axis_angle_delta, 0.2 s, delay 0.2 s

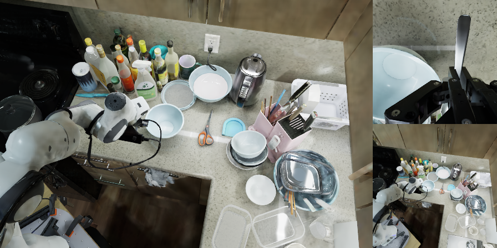R 600 102 119, 19 13 -97, -50 87 2, 10. Camera 325 -451 1223, 34 31 -89, 66 -75 -1

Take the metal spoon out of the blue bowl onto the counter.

position: -3.6 0.4 -4.9; rotation: 0.26 -0.94 0.23 4.5; gripper: 0.0
